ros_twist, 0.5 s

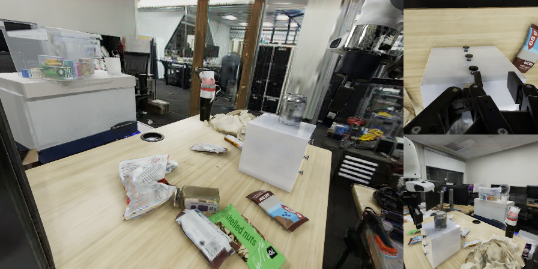R 283 -190 203, 13 13 -98, 13 98 14, 37. Camera 367 389 334, 38 -84 -39, -88 -45 10

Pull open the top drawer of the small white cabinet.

twist: {linear: {x: -0.006, y: -0.010, z: -0.013}, angular: {x: 0.00, y: 0.00, z: 0.00}}
gripper: {position: 0.037}
